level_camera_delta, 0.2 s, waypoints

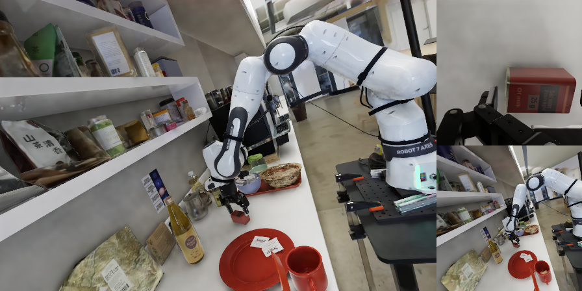R -97 490 853, 1 100 1, 74 0 -67, 88. Camera 531, -8 19 98, 93 37 0

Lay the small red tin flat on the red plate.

R500510499500500500499
